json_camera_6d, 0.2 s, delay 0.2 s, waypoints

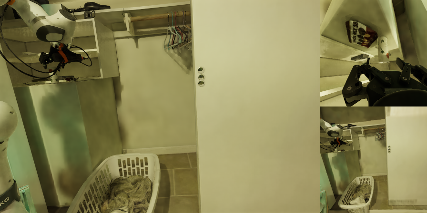R -611 -224 929, -58 54 60, -59 23 -78, 87. Camera 833, -9 -97 -22
{"arm": {"position": [-0.611, -0.224, 0.929], "rotation": [0.560, 0.807, -0.186, -0.587, 0.228, -0.777], "gripper": 0.087}}

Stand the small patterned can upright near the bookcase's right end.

{"arm": {"position": [-0.626, -0.199, 0.943], "rotation": [0.561, 0.805, -0.192, -0.591, 0.228, -0.774], "gripper": 0.044}}
